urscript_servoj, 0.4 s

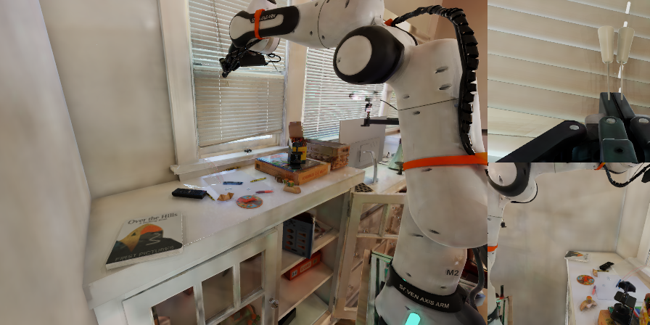R joints -3 15 -18 -69 8 138 -14, 763 -242 478, 77 -24 -59, 20 97 -13, 3. Camera 127 530 344, 55 -79 -29, -82 -57 -2
servoj([-0.0604, 0.2565, -0.3110, -1.1971, 0.1399, 2.4000, -0.2362])
rq_move(247)

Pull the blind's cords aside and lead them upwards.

servoj([-0.0125, 0.2694, -0.3071, -1.1874, 0.1276, 2.4368, -0.1025])
rq_move(255)
